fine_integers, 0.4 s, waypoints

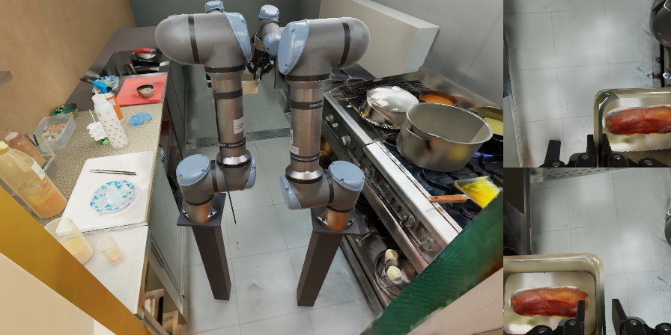R 616 70 270, 28 16 -95, 18 -98 -12, 28. L 591 211 266, 2 -11 -99, 18 -98 11, 8. Camera -593 0 800, 72 7 -69, 7 -100 -2
61596,7043,27023,-29571,-2386,-4442,2803,59134,21102,26630,30181,2788,172,850

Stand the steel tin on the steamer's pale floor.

61860,7092,26075,-29585,-2398,-4405,2817,59144,21112,26607,30186,2815,171,3
